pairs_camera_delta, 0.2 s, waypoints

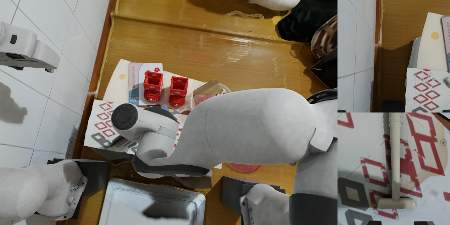R -107 84 734, 1 26 97, 81 -57 15, 27. L -391 -130 543, 1 23 97, 100 8 -3, 78. Camera 806, 0 -25 -97

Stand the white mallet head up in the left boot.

R: position x=-6 y=-3 z=+15 rotation rx=+3.8 ry=-3.0 rz=+0.4 grip=+1
